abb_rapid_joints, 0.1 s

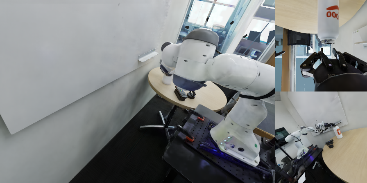R joints 48 83 -74 -126 30 173 64, 411 540 259, 93 10 -36, -10 99 1, 44. Camera -687 171 581, 72 43 -55, 60 -77 19
MoveAbsJ [48.0,82.7,-74.4,-125.9,30.0,173.0,64.3], vmax, fine, tool0;
g_MoveTo 44.1;

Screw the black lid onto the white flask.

MoveAbsJ [48.3,65.7,-75.3,-134.0,27.5,179.4,52.5], vmax, fine, tool0;
g_MoveTo 43.8;
